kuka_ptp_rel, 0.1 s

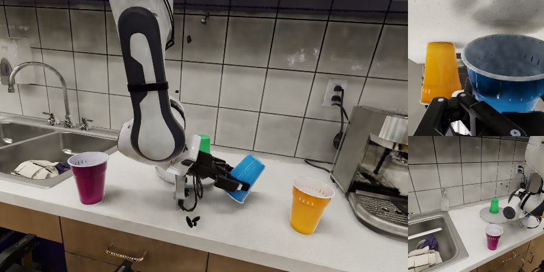R joints -6 33 -7 -132 -117 120 165, 508 -299 201, 33 -88 -34, 94 35 0, 77. Camera -15 -265 476, 94 16 -29, 20 -98 9

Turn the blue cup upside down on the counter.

PTP_REL {A1 -0.27, A2 0.00, A3 0.22, A4 0.01, A5 -0.07, A6 -0.07, A7 -0.07}
